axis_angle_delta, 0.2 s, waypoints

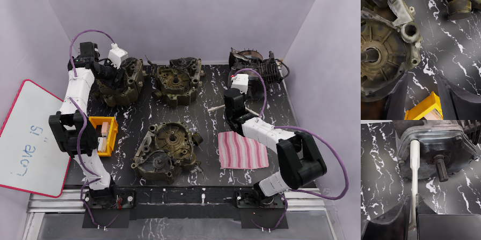R 411 -229 160, 91 -28 -29, -25 -96 15, 8. L 453 288 200, 52 -42 -74, -64 -77 0, 40. Camera -183 18 949, 51 0 -86, 0 -100 0

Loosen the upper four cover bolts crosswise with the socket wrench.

right position: 0.1 0.2 -0.2; rotation: -0.96 0.22 -0.16 6.4; gripper: 0.0
left position: 0.0 0.0 0.0; gripper: 4.0
